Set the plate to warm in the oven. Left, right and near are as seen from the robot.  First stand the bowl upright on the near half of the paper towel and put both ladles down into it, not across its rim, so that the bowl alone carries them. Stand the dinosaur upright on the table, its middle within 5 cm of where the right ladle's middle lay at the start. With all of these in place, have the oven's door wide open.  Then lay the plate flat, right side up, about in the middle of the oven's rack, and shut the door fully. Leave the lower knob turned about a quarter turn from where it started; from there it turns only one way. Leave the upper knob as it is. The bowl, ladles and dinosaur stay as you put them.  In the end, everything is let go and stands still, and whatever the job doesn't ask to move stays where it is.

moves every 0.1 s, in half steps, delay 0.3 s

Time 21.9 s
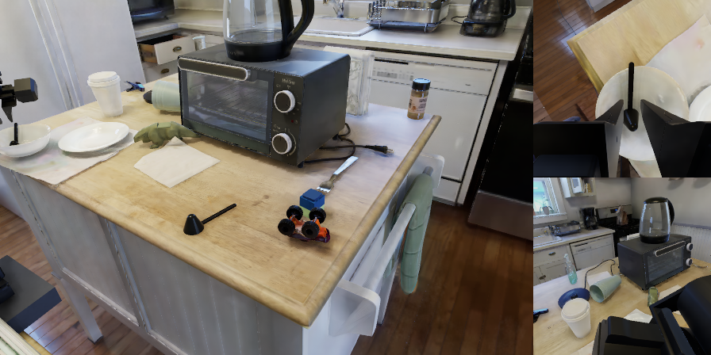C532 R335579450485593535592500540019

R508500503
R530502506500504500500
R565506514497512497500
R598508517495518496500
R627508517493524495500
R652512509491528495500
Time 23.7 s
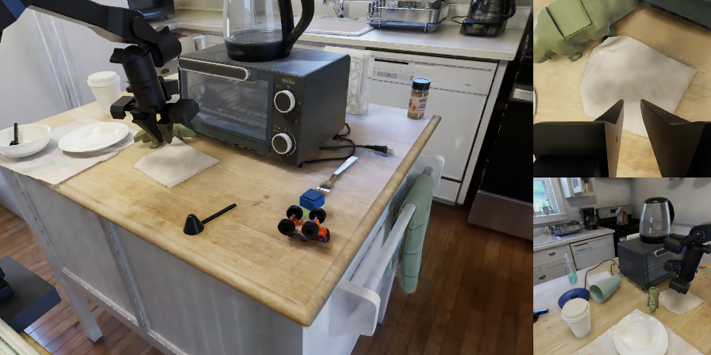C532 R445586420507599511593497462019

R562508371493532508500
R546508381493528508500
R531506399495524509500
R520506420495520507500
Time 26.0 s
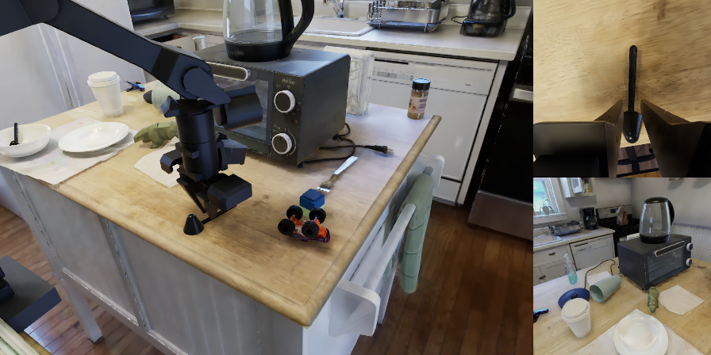C532 R468597373499600500570501428019

R500502500500502500480
R500502500500500500494
R500502500500500500495
R500502500500500500495
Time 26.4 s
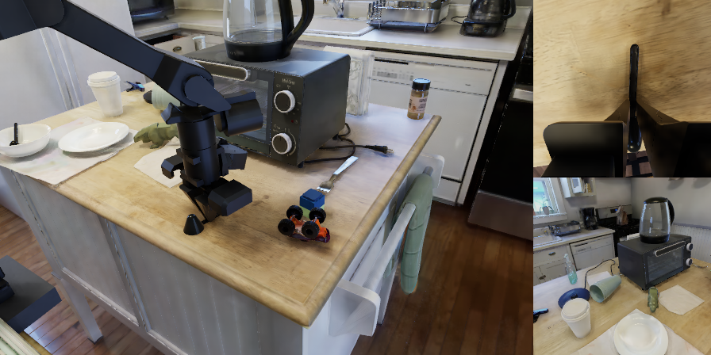C532 R468599373499600500570501428006

R500500500500500500495
R500494500
R500488500
R502478501
R500472500
R502470501
R500472500
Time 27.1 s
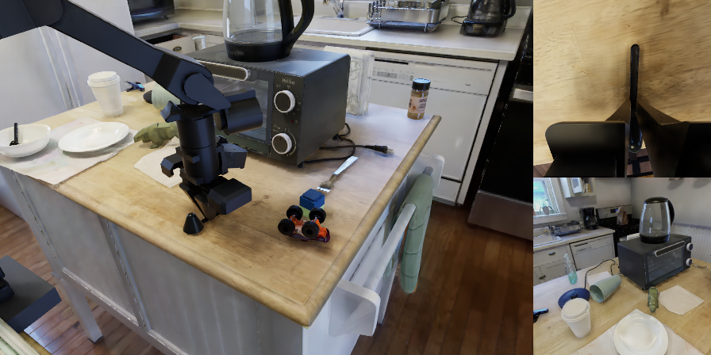C532 R468597373499600500569501428005

R500476500
R500480500
R502488501
R500494500
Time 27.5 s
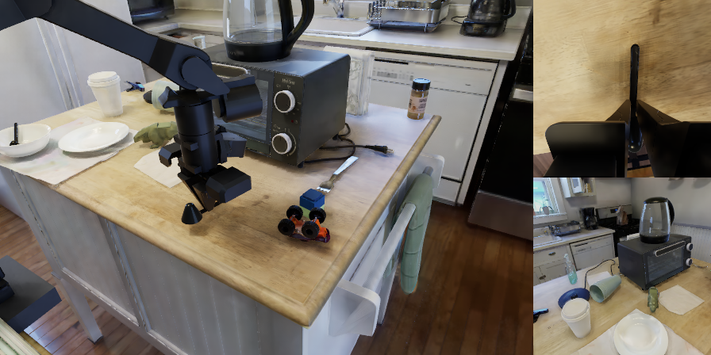C532 R468592373499600500569501428005

hold
hold
hold
hold
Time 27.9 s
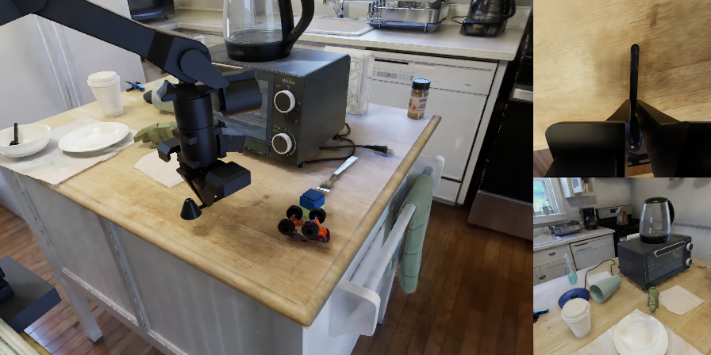C532 R468590373499600500569501428005

R500500506
R498498525501494498495
R491494554501486496495
R482492581504480495495
R470490604506474494495
R455490622507468492495
R436486639510464491495
R416484648512460491495
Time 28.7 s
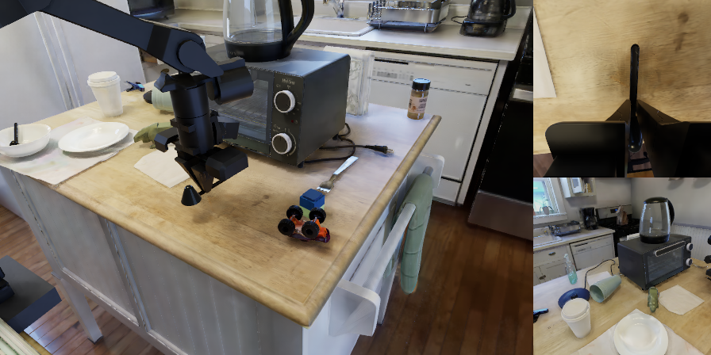C532 R465589388502600502578500438005

R392482655512458491495
R367482655513456494495
R344480647515454495495
R324478633516454497495
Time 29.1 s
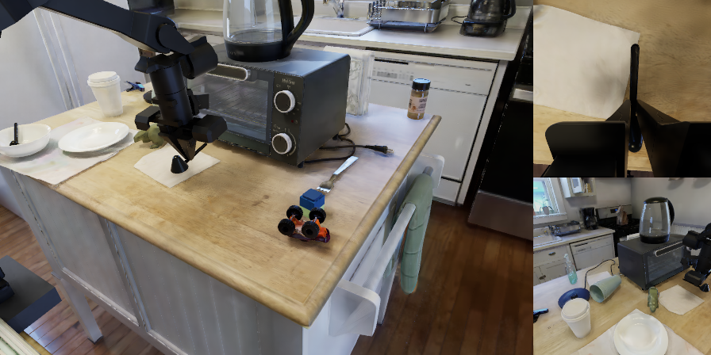C532 R451586413506599510591498458005

R307478614515454499495
R297478594515454501495
R292478573515456501495
R294478550514458503495
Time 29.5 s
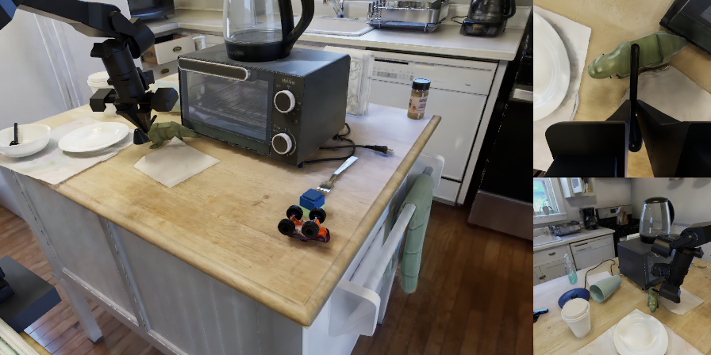C532 R414582444504597523600498493005

R303480528513462505495
R322482512511466504495
R345484501509472503495
R373486493507476505495
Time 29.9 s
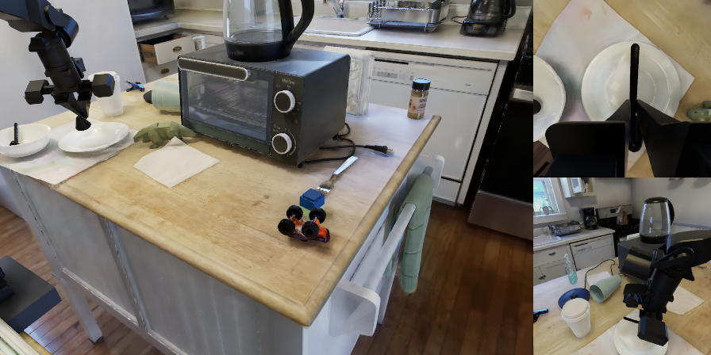C532 R377579454495595531598499520005

R410490490505482504495
R448496492504490501495
R480498497
hold
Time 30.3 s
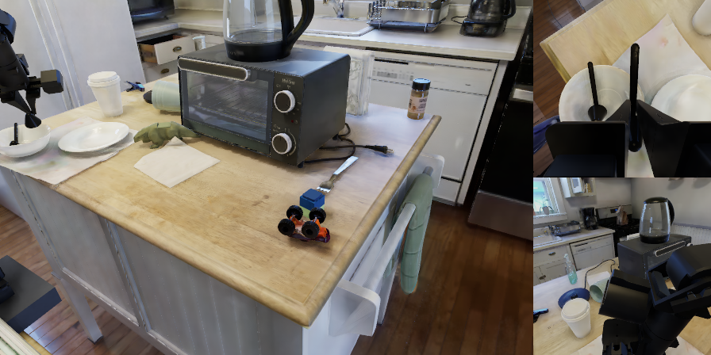C532 R346576454485593534592500540005

hold
hold
hold
hold
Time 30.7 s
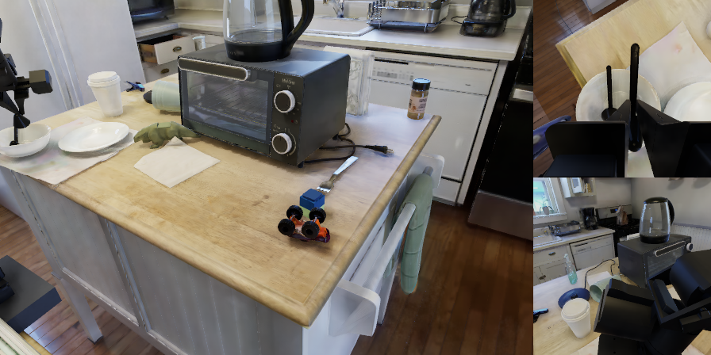C532 R344576453484592535591500541005

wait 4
R500506500
R502514501
R500522500
R500528500
R500530500
R500528500
R500528500
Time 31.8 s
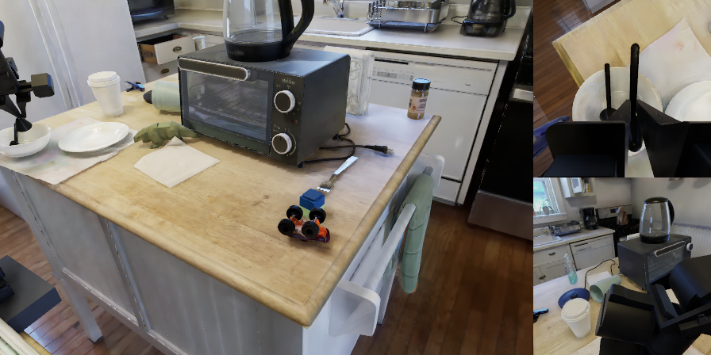C532 R344578453484592535591500541005

R500530500
R500532500
R499530502
R500524500
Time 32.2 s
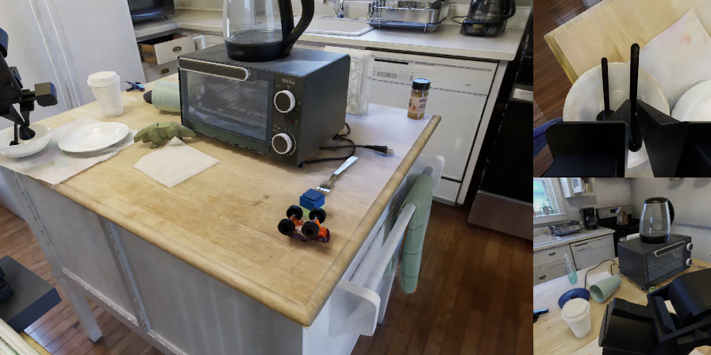C532 R344584453484592535591500541005

R500522500
R500516500
R500514500
R500508500500500500515
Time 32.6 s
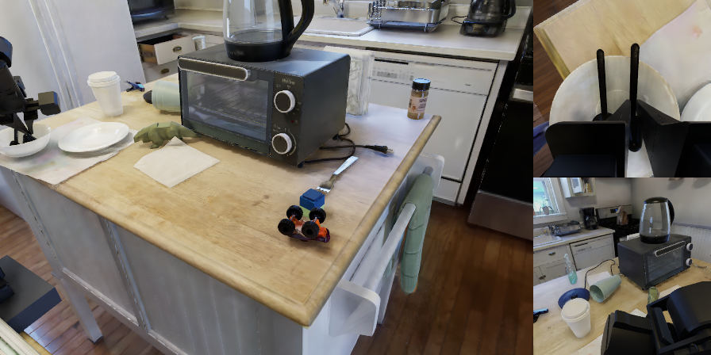C532 R344590453484592535591500541005

R500504500500500500515
R500502500500500500514
hold
hold
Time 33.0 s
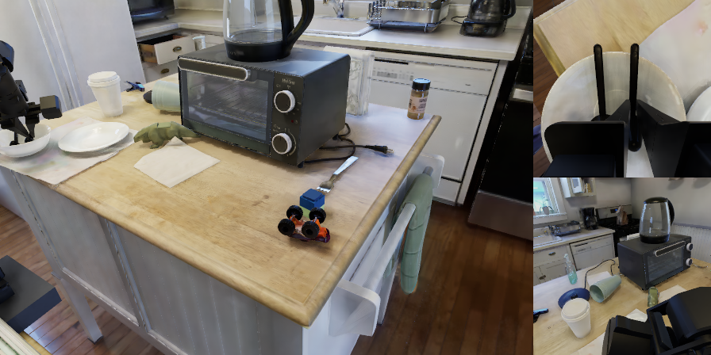C532 R344591453484592535591500541014

hold
hold
hold
R500494500
